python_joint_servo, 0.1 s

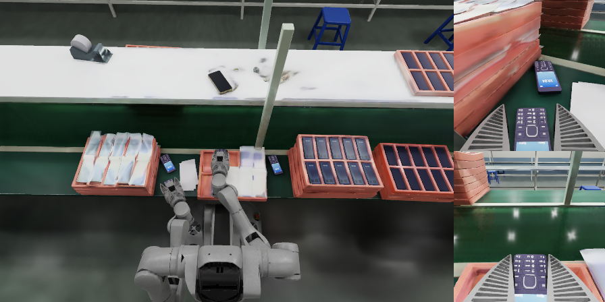R joints -77 7 -31 -104 19 -47 -45, 656 13 96, 88 -2 -48, -2 -100 1, 53. L joints 112 -4 6 -138 -16 48 43, 475 313 45, 73 42 -54, 49 -87 -1, 76. Camera -105 -15 1394, 51 0 -86, 1 -100 1
right.servo_j([-1.336, 0.126, -0.540, -1.813, 0.333, -0.824, -0.778])
right.gripper.move(0.053)
left.servo_j([1.956, -0.077, 0.104, -2.405, -0.277, 0.831, 0.757])
left.gripper.move(0.076)

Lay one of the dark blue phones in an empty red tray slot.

right.servo_j([-1.328, 0.132, -0.548, -1.801, 0.328, -0.812, -0.778])
right.gripper.move(0.042)
left.servo_j([1.947, -0.082, 0.093, -2.403, -0.289, 0.839, 0.752])
left.gripper.move(0.077)
